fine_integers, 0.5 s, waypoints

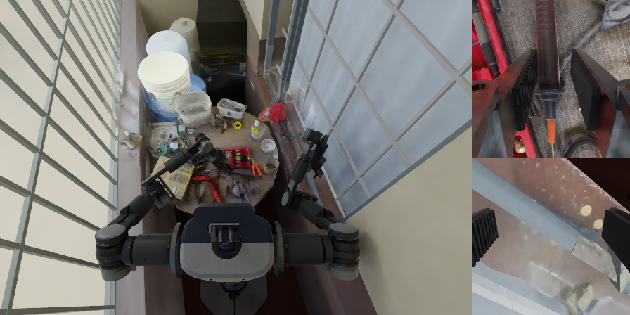R 462 -428 115, 2 -3 -100, 68 74 -1, 74. L 517 12 34, -11 -41 -90, -96 26 0, 26. Camera -151 -33 1369, 50 0 -87, -1 -100 -1
46219,-42779,11544,11282,29038,-353,7410,51708,1157,3412,16784,-22031,3799,2600

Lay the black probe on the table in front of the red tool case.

46210,-42785,11544,11276,29044,-359,7410,52668,4333,10400,16776,-22073,3819,4590
